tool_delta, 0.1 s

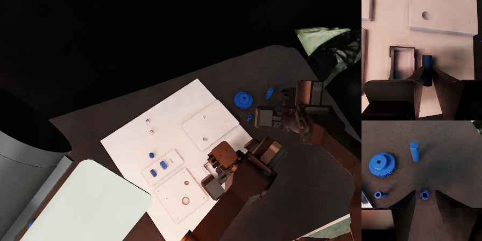R 302 729 347, 2 85 52, 100 0 -5, 32. L 132 745 200, -9 90 43, 78 -21 59, 11. Camera 778, 0 91 42, 100 1 0

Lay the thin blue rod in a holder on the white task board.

R500500500500500500499 L499500502499500500494
